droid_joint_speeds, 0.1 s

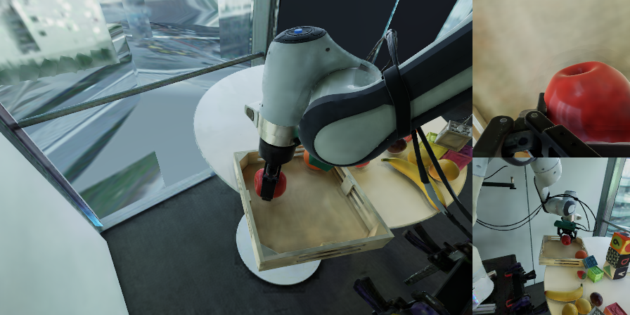R joints -13 30 32 -118 -23 143 -8, 560 188 47, 0 0 -100, -65 76 1, 73. Camera 322 446 498, 58 -39 -72, -55 -83 0

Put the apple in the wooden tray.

[0.03, 0.07, -0.03, 0.03, -0.05, 0.04, 0.03, 0.61]
